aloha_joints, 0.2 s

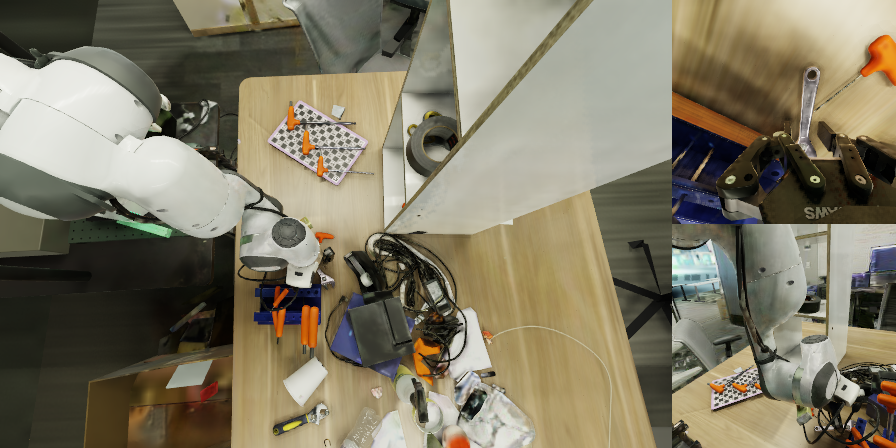R joints -17 46 -8 -122 -25 179 59, 521 -229 14, 11 -18 -98, 84 55 -1, 37. Camera 578 -281 947, 0 21 -98, 100 -2 0
[-0.295, 0.801, -0.139, -2.137, -0.433, 3.119, 1.031, 0.46]

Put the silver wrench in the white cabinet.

[-0.294, 0.796, -0.140, -2.145, -0.434, 3.122, 1.032, 0.41]
